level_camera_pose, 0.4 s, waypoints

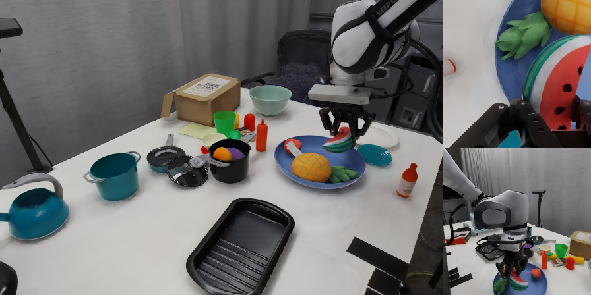R 324 407 673, 10 99 -9, -76 13 64, 41. Camera 500, -1 53 85, 100 2 0
R581602418510599491424513564041

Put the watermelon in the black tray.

R563589402510599492422513562001
